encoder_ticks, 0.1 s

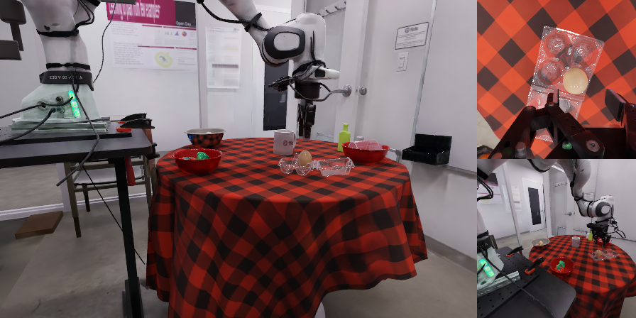R joints -22 55 -3 -82 2 138 1, 654 -292 116, 0 0 -100, 43 90 0, 62. Camera 128 -961 248, 39 89 -24, 91 -41 0
1797,2677,2011,1112,2072,3619,2057,62

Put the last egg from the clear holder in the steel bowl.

1796,2740,2011,1172,2073,3622,2060,62
